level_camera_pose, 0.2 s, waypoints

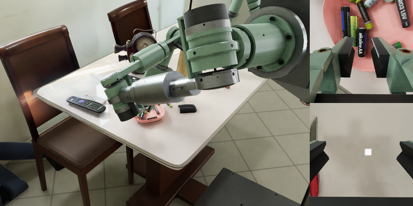R 319 660 1484, -22 96 15, 59 1 80, 75. L -34 722 1054, -30 95 5, 94 30 -13, 22. Camera 777, 0 55 83, 100 0 0
R580665621478596515559501580075 L492681514470595505594530487022

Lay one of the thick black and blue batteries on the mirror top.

R580665621478596515560501580075 L492681514470595505594530487023
